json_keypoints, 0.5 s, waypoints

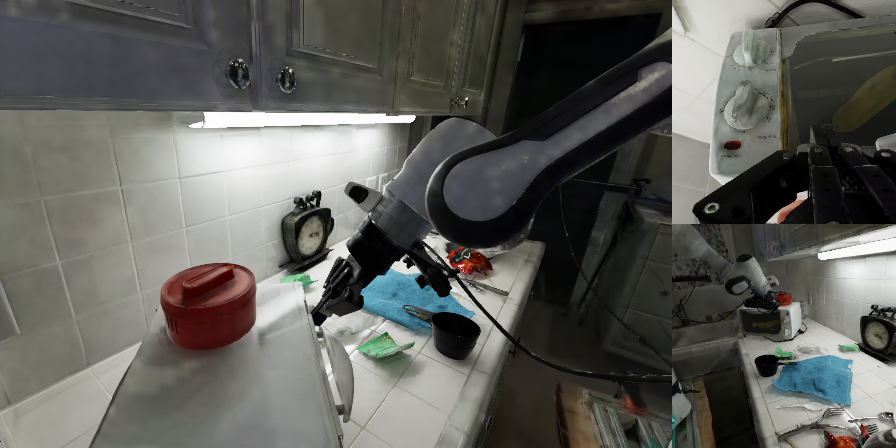R 575 154 185, 49 30 -82, -50 86 1, 0. Camera 379 532 489, 39 -86 -34, -90 -43 4
{"arm": {"points": [515.6, 118.5, 283.0, 580.0, 145.6, 184.9, 569.9, 162.8, 185.1]}}

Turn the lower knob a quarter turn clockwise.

{"arm": {"points": [506.0, 57.5, 255.2, 560.1, 102.2, 157.3, 549.3, 118.7, 160.9]}}
